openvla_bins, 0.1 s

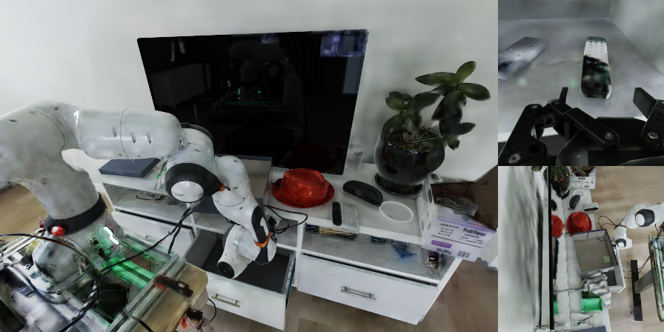R 74 305 1118, 46 -14 88, 88 20 -43, 87. Camera 1190, -7 -84 -55

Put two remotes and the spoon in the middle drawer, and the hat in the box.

131 126 132 127 128 129 255
